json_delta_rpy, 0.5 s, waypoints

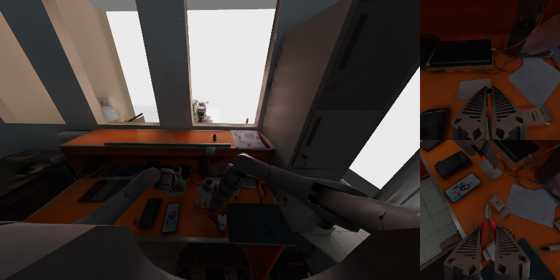R 177 26 85, 19 27 -95, 83 -55 1, 42. L 333 213 79, 57 -2 -82, -3 -100 0, 12. Base. Camera -233 24 735, 89 1 -46, 1 -100 0

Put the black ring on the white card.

{"right": {"position": {"x": -10.5, "y": 51.7, "z": -25.8}, "rotation": {"roll": -0.2, "pitch": 0.9, "yaw": -0.5}, "grip": 0.00}, "left": {"position": {"x": 10.4, "y": 45.9, "z": -17.1}, "rotation": {"roll": -0.5, "pitch": 0.3, "yaw": 1.9}, "grip": 0.06}}
